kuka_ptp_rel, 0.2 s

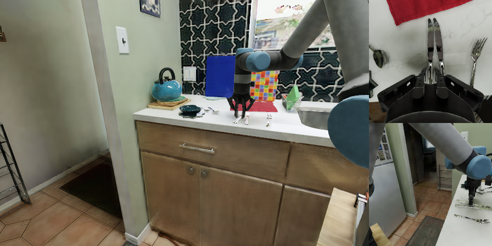R joints -219 -60 103 -133 -90 37, 548 -274 24, 0 0 -100, -97 -25 0, 22. Camera 137 523 285, 67 -66 -33, -71 -70 -3

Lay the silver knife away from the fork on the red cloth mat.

PTP_REL {A1 0.00, A2 0.11, A3 0.02, A4 -0.13, A5 0.00, A6 0.00}
